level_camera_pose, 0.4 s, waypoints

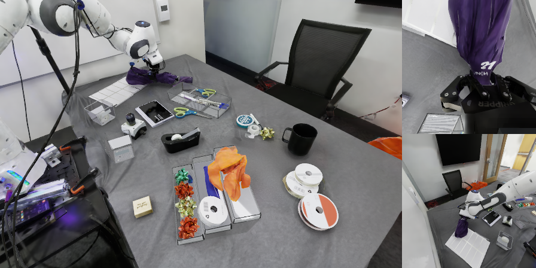R -304 558 1154, -6 95 31, 20 -30 93, 50. Camera 603, -3 67 75, 100 5 0
R424639538494595531520470593050

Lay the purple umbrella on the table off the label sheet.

R418632551500594534534468589010
